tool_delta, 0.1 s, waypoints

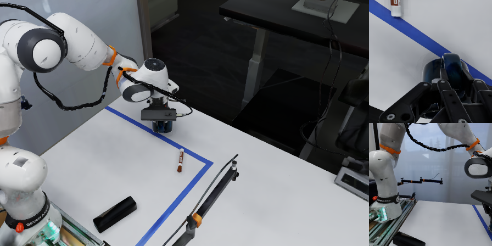R -103 939 968, 0 98 17, -100 0 2, 26. Camera 1045, 0 70 72, 100 0 0

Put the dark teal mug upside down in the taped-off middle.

R535539464499527473475
